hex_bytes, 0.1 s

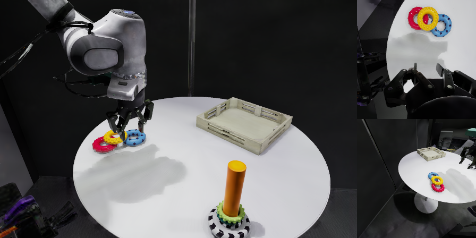R -144 385 605, -10 99 13, 78 -1 62, 60. Camera 528, 0 48 87, 100 1 0

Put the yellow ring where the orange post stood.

86C7EB82B8047DD7EF503
